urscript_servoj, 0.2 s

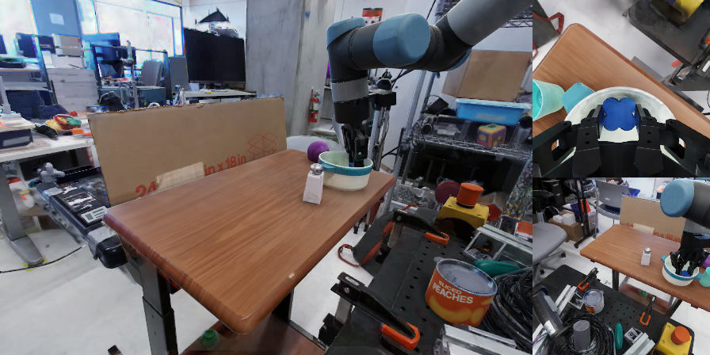R joints -205 -61 100 -123 -103 116, 562 -172 48, -20 -16 -97, -64 77 0, 34. Camera 337 432 251, 59 -71 -38, -75 -66 6
servoj([-3.5695, -1.0613, 1.7540, -2.1539, -1.8050, 2.0317])
rq_move(152)

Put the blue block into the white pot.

servoj([-3.5712, -1.0619, 1.7562, -2.1517, -1.8015, 2.0198])
rq_move(107)
